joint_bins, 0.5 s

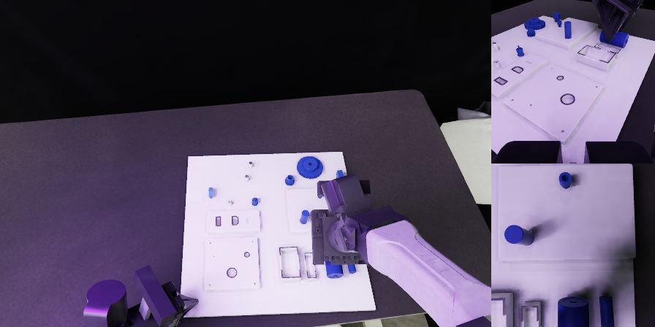R joints 11 88 53 -33 6 15, 292 -200 40, 38 -3 -93, -9 -100 0, 57. L joints -13 80 11 37 44 24, 244 89 17, 45 -81 -39, -88 -48 -1, 0. Camera 14 7 814, 57 -6 -82, -11 -99 0

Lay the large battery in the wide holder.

128 128 128 128 128 128 51 126 128 127 130 127 126 0
